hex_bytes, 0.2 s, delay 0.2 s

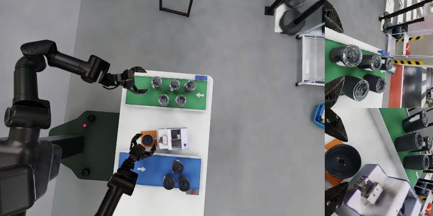R -87 1219 -91, 45 71 55, 77 0 -63, 90. L -80 1130 247, 81 57 11, 13 0 -99, 94. Camera 1283, -1 100 8, 100 1 0

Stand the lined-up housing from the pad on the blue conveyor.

82D8147C9800800800B427EE80486F80080080000C
